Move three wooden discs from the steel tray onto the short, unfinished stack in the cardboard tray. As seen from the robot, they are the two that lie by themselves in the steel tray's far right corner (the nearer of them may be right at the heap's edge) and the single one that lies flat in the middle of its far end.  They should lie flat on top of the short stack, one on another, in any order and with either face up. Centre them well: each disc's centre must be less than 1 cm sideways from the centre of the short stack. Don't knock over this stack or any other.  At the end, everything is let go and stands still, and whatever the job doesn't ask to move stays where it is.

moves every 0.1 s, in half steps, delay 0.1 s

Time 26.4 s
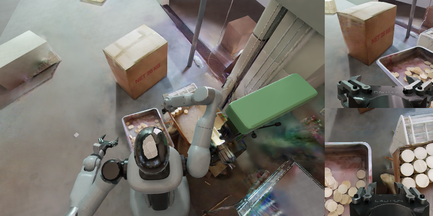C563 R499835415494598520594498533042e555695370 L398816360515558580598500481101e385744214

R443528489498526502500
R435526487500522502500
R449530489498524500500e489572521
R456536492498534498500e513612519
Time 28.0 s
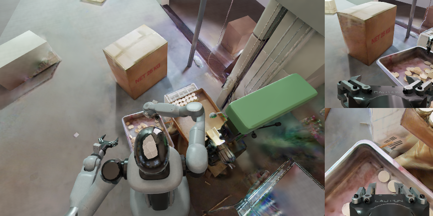C563 R476859409511599512589496454042e549752373 L398816360515558580598500481101e385744214

R492512496498512500500
R492510498498510500500e495540486
R494512496498510500500e499548482
R492514492498512502500
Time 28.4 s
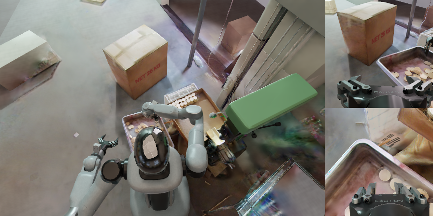C563 R476861409512599510584495447042e547758371 L398816360515558580598500481101e385744214

R492508496500508502500
R496504498
Re500510496
hold
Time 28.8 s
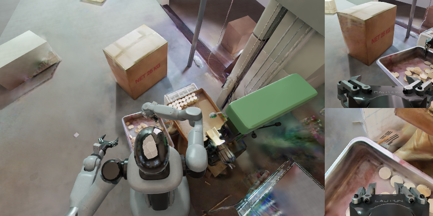C563 R475862409511599510583496444042e547762370 L398816360515558580598500481101e385744214

hold
hold
hold
R504512508
R513524513
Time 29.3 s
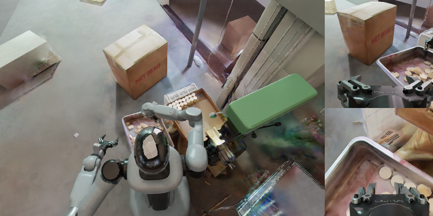C563 R475863409511599510583496444042e547763369 L398816360515558580598500481101e385744214

R519534519
R519534517e499530486
R517530513e499530484
R506528504
